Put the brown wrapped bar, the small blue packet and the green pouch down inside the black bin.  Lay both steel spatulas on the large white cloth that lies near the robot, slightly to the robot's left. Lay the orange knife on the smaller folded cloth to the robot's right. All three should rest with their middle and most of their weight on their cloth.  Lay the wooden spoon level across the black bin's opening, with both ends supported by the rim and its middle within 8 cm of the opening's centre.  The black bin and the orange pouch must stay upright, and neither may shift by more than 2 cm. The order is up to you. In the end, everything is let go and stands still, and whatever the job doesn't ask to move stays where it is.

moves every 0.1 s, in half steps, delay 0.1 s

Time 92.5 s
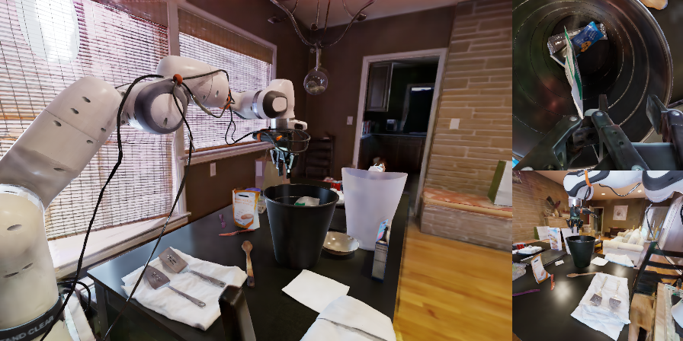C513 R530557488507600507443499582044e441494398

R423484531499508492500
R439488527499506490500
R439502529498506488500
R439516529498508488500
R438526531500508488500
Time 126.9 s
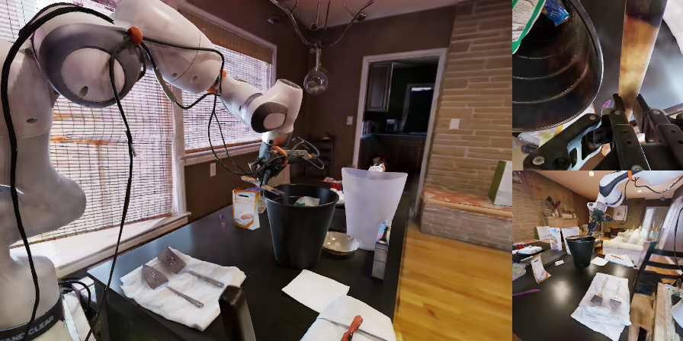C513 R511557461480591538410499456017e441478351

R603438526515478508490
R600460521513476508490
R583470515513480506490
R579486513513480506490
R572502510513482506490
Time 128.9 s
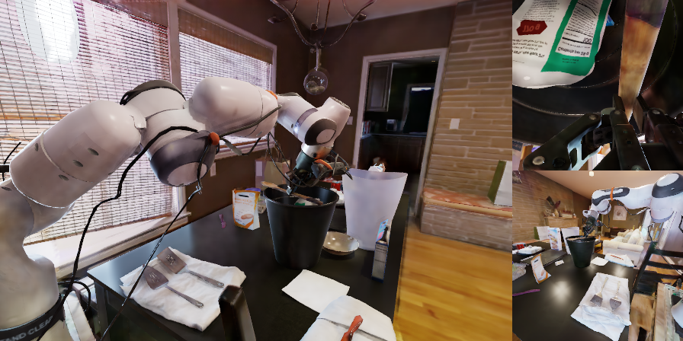C513 R535568468468588536421496439017e464507368

R521504491510496497490
R521500491510496497490
R521498489508496497490
R521498489508496497490
R519498489508496499490
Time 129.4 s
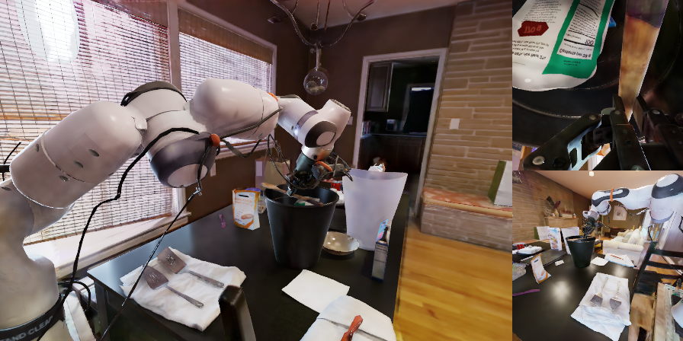C513 R536569468469588537421498439017e465508367

R515498490506498499490
R510498497
R502498502
R497498506
R495498509
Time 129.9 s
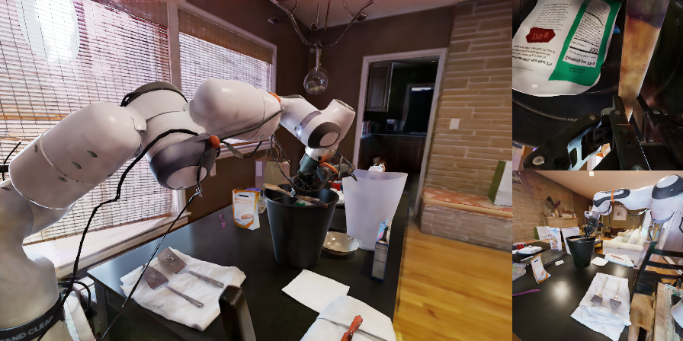C513 R538569466470587538422500438017e465508366

R495498509
R495498509
R495498507
R497498505
hold
hold
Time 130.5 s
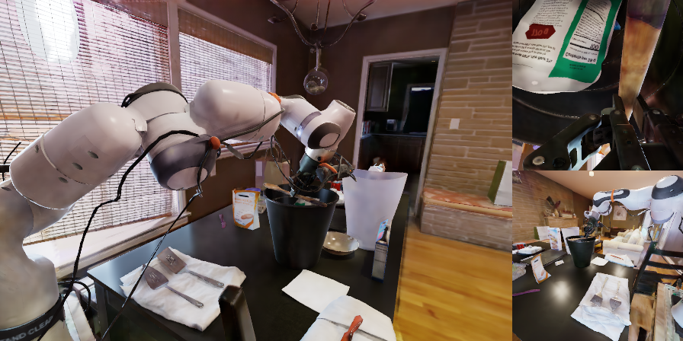C513 R538569467469587539422500438017e465508367

hold
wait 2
R500498498500500500525
R500498498500500500525
R500498498500500500525
R500500498500500500516
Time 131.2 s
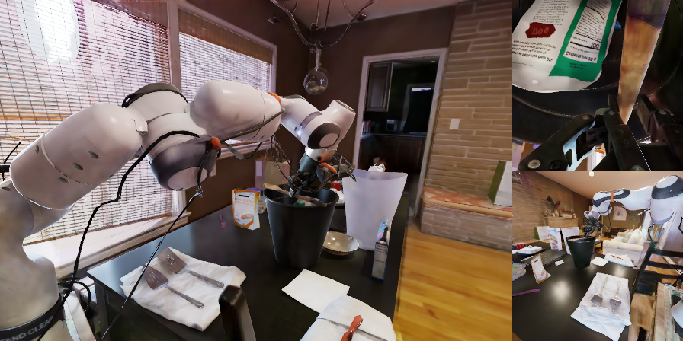C513 R538569467469587539422500438031e465508367

R500500498500500500506
hold
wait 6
R497462496
R495426495
R484408486
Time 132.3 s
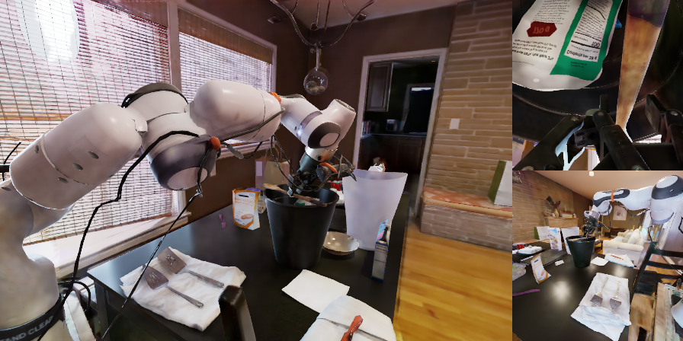C513 R538566468469586541422501438042e465507366

R472406474
R445414453494500501500
R422424434492502501500
R419444428490502501500
R426466431488502500500
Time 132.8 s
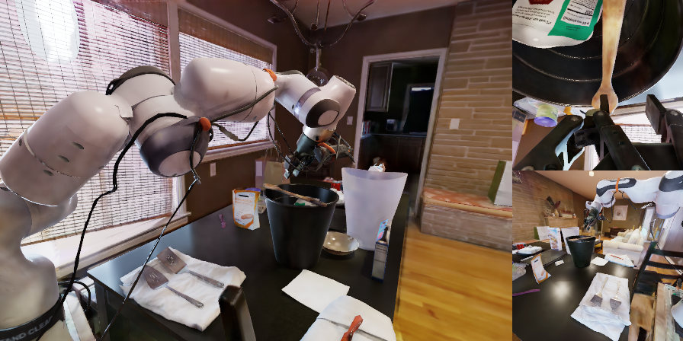C513 R533550465467584543423503437042e461501362

R442486445488504498500
R454496460490504497500
R464500471492504497500
R473500478492504497500
R477498481493504495500
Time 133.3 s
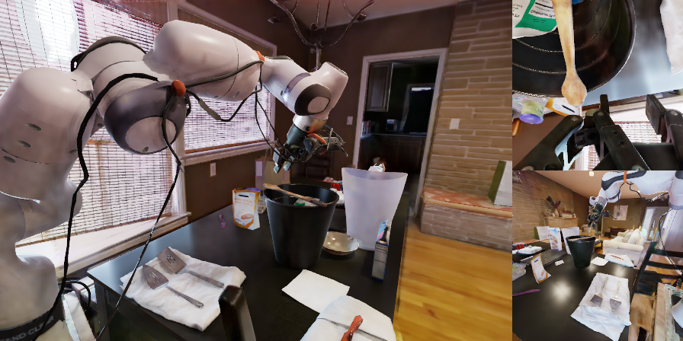C513 R524545457466585541423500436042e455491353

R481496482495504495500
R481494482495504495500
R483494482495504495500
R488496486495504495500
R492500489495504495500
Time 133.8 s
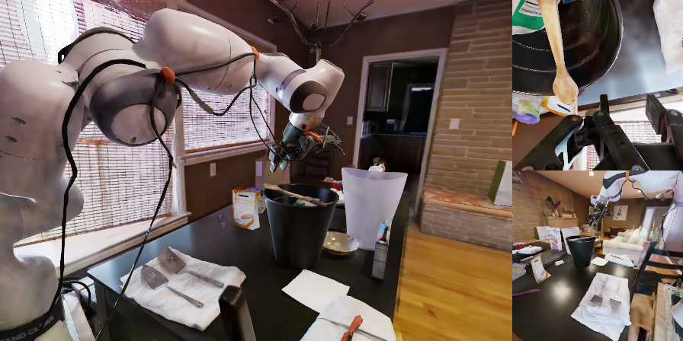C513 R521543455466585540423499437042e452488351

R495502491495504495500
R497502494495504495500
R499502494495502495500
R499500494495502495500
R499500496
